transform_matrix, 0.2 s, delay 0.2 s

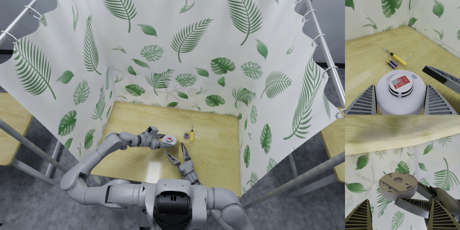R 360 4 143, 83 53 15, -55 81 21, 119. L 413 45 132, 32 -69 -65, -78 -58 24, 97. Camera -173 9 1381, 53 1 -85, 4 -100 1
right matrix: 0.008 -0.553 0.833 0.360 0.253 0.807 0.533 0.004 -0.968 0.206 0.146 0.143; gripper: 0.119
left matrix: 0.542 -0.778 0.319 0.413 -0.428 -0.582 -0.692 0.045 0.723 0.238 -0.648 0.132; gripper: 0.097

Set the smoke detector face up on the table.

right matrix: -0.002 -0.546 0.838 0.341 0.252 0.811 0.529 -0.013 -0.968 0.212 0.136 0.140; gripper: 0.120
left matrix: 0.409 -0.786 0.465 0.438 -0.397 -0.611 -0.684 0.050 0.822 0.095 -0.562 0.081; gripper: 0.068
